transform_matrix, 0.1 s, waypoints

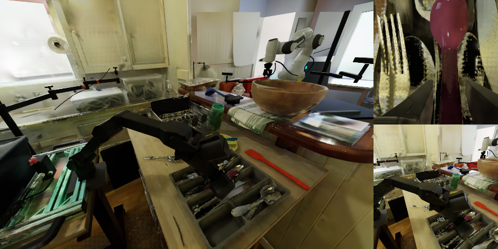R 450 -385 35, 58 -7 -81, -10 -100 2, 24. Camera 194 -638 430, 43 79 -45, 87 -49 -4
matrix: 0.812 -0.098 0.576 0.450 -0.068 -0.995 -0.073 -0.385 0.580 0.020 -0.814 0.035; gripper: 0.024

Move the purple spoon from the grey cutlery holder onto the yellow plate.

matrix: 0.810 -0.097 0.578 0.450 -0.064 -0.995 -0.076 -0.385 0.582 0.025 -0.813 0.034; gripper: 0.000
